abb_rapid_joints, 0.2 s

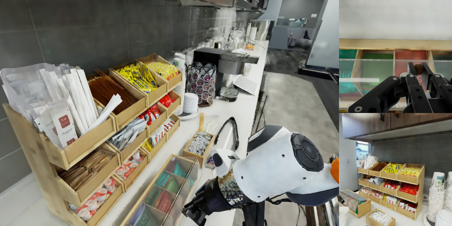R joints 99 31 -66 -146 -38 191 78, 464 292 87, 55 3 -84, -6 100 -1, 16. Camera 362 608 571, 42 -77 -48, -87 -49 3
MoveAbsJ [98.8,31.3,-66.2,-146.4,-37.7,190.5,77.8], vmax, fine, tool0;
g_MoveTo 15.9;

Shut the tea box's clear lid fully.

MoveAbsJ [95.0,37.3,-62.3,-145.0,-35.9,195.2,79.6], vmax, fine, tool0;
g_MoveTo 0.0;
